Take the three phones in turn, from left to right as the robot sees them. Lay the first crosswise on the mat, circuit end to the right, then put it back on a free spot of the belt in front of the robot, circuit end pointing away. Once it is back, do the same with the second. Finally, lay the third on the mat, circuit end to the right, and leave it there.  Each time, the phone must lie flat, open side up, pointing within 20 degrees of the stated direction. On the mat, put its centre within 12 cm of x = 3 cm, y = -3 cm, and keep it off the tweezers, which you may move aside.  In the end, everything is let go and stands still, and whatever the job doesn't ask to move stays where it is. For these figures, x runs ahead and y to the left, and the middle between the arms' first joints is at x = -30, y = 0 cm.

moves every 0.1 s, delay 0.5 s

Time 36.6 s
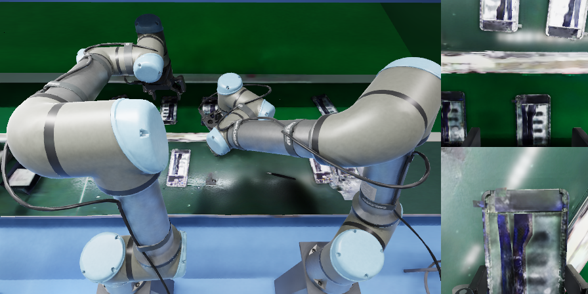C558 R508726399499600499445500584076 L450695424500600500400500499088

R514506538500477500490
R515506536500478499490
R516506535500479499490
R516506533500480499490
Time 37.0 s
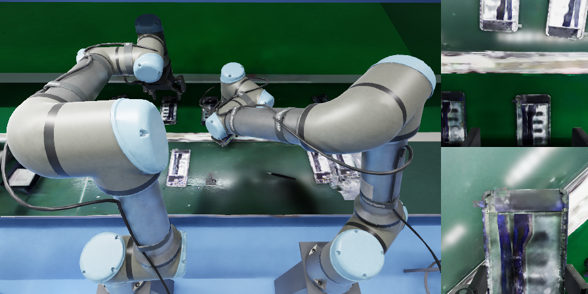C558 R511728413499600500423499563076 L450695424500600500400500499088

R516506531500481500490
R515506528500482500490
R515505525500484500490
R513505522500486500490
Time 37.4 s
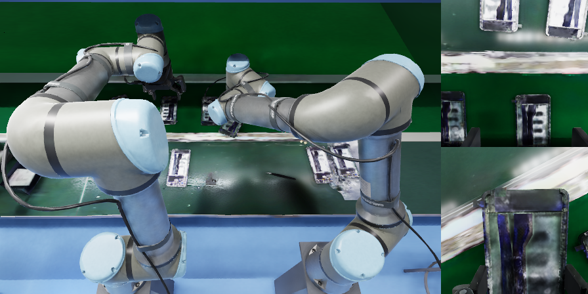C558 R516730427499600500408499539076 L450695424500600500400500499088

R512504519501489500490
R510504515501491500490
R508503511500494500490
R505502507500496499490
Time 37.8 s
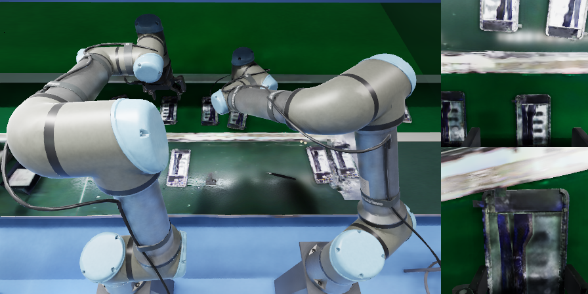C558 R521732437500600499401500516076 L450695424500600500400500499088

R502500504
hold
hold
hold
